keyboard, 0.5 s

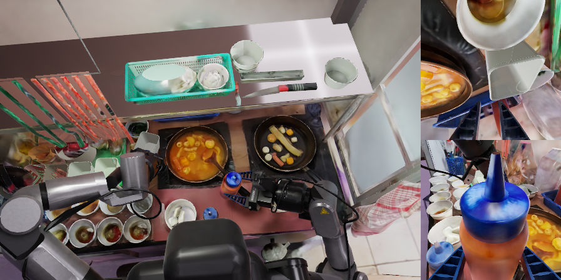R 46 904 253, -91 31 25, 27 0 96, 57. L -227 969 392, -4 83 55, -93 -24 29, 20. Camera 1089, -2 91 41, 100 2 0

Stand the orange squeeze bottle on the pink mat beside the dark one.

R> d14 f35 s57 k1 q2 l3 x10
